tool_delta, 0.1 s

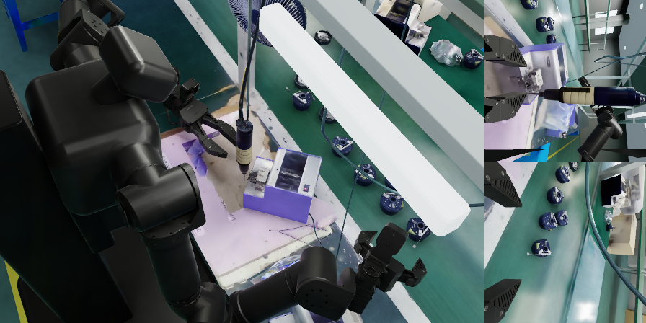R 369 1079 515, 51 57 64, 79 0 -62, 108. L -36 1116 838, 73 19 -65, -67 0 -75, 44. Camera 1238, 0 82 58, 100 0 0

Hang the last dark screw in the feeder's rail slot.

L500500497500500500501
